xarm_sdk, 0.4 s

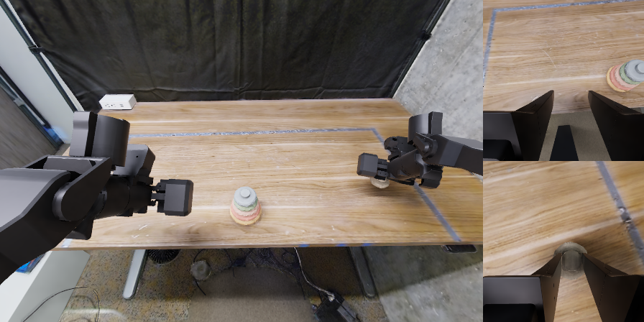R 465 -389 67, 47 -15 -87, -30 -95 0, 22. L 335 214 188, 58 -6 -81, -10 -99 0, 43. Camera 84 40 547, 69 -1 -72, -3 -100 -1
right.set_servo_cartesian([464.5, -389.0, 66.9, 179.9, -29.7, -17.4])
right.set_gripper_position(213)
left.set_servo_cartesian([334.7, 214.3, 188.0, 179.7, -35.6, -5.7])
left.set_gripper_position(425)

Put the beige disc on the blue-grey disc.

right.set_servo_cartesian([464.9, -385.9, 71.2, 179.9, -30.0, -17.5])
right.set_gripper_position(84)
left.set_servo_cartesian([334.9, 214.2, 187.9, 179.7, -35.6, -5.7])
